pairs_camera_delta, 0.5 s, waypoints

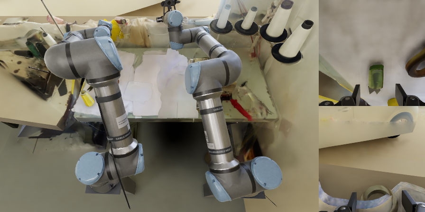R 40 -574 1201, -14 -43 89, 98 -16 7, 68. L -385 -179 1124, -30 86 41, 87 42 -25, 54. Camera 939, -2 -48 -88

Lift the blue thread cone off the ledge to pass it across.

R: position x=+0 y=-12 z=-22 rotation rx=+0.1 ry=+0.0 rz=+0.0 grip=-18 | L: position x=+0 y=+0 z=+0 rotation rx=+0.1 ry=+0.0 rz=+0.0 grip=-1
